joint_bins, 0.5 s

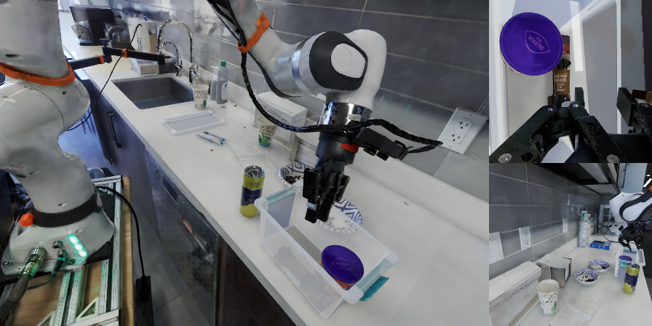R joints -22 13 4 -114 -30 112 -108, 477 -268 171, -33 -38 -87, -89 -18 41, 40. Camera 188 -511 514, 36 74 -56, 92 -38 9

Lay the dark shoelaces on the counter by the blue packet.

128 127 128 126 128 128 128 114
